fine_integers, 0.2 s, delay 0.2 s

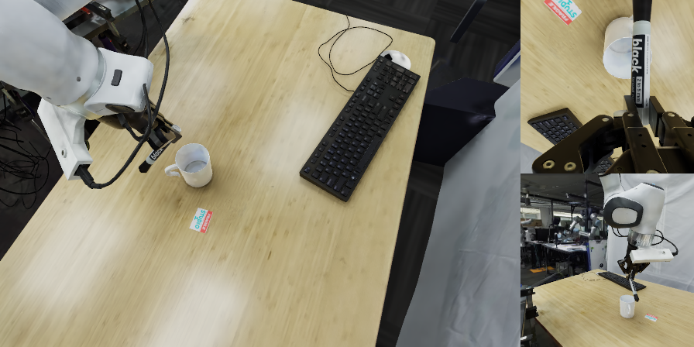R 572 3 199, 10 37 -92, -96 27 1, 17. Camera 911 -143 705, -29 34 -90, 75 66 1
57228,253,19921,-16980,22387,3518,1702

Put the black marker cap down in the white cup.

59213,6922,20509,-15086,20068,5723,0
